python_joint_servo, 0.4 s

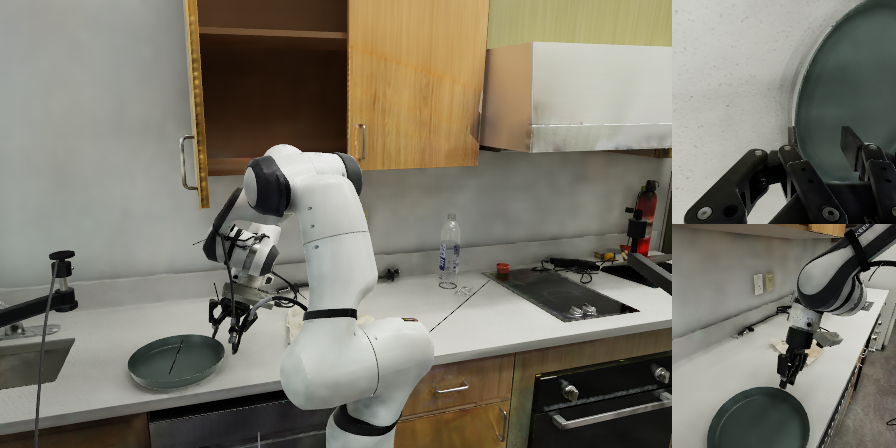R joints 17 24 0 -113 35 138 -12, 584 250 266, -2 40 -92, -6 91 40, 43. Camera -676 157 890, 96 -17 -24, -17 -98 0
arm.servo_j([0.295, 0.424, 0.005, -1.966, 0.607, 2.411, -0.217])
arm.gripper.move(0.043)

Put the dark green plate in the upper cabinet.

arm.servo_j([0.285, 0.442, 0.008, -1.977, 0.623, 2.430, -0.246])
arm.gripper.move(0.042)
